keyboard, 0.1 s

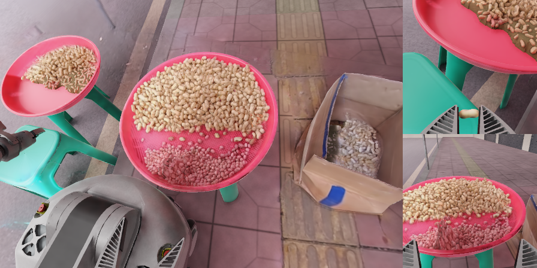R -164 439 15, 27 38 88, 96 -1 -29, 119. L -790 665 409, -28 70 66, 86 -12 49, 25. Camera 1054, -13 88 46, 99 14 0

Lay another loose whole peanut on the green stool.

L> a10 f4 s10 q1 j1 x3
